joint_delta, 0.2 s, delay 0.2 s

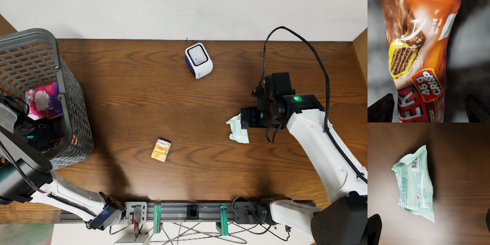R joints 5 86 63 -55 1 5, 300 -222 136, 22 1 -97, 2 -100 0, 91. L joints 45 116 81 -58 -2 -62, 247 511 54, -7 0 -100, 95 29 -6, 62. Camera 63 34 789, 33 -1 -94, 0 -100 1

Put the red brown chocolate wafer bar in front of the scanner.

R500500500500500500501 L508502484508510509499
